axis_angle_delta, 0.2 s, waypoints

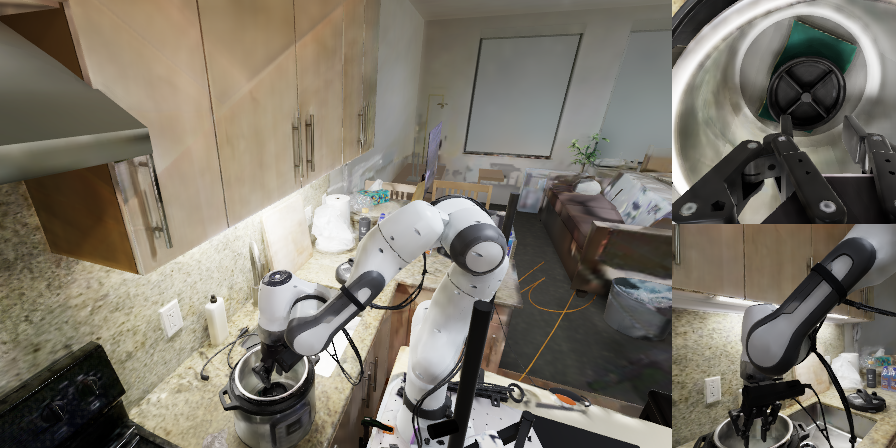R 399 155 333, 13 -3 -99, 21 98 0, 40. Camera -11 709 1081, 34 -86 -39, -93 -37 0

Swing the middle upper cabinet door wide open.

position: -0.6 -0.3 6.0; rotation: 0.49 -0.87 0.04 0.4; gripper: 4.0
